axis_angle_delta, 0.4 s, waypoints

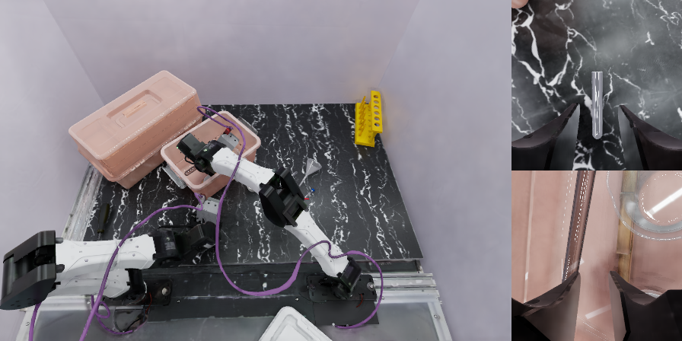R 427 113 51, 67 -8 -74, -53 -75 -40, 29. L 163 92 49, 69 -27 -67, -36 -93 0, 40. Camera -153 -28 897, 54 -3 -84, -2 -100 2

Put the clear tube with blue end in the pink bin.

right position: 0.3 0.2 5.1; rotation: -0.33 -0.79 0.52 7.3; gripper: 2.8
left position: 0.0 0.0 0.0; rotation: 0.58 -0.23 -0.78 0.3; gripper: 3.9
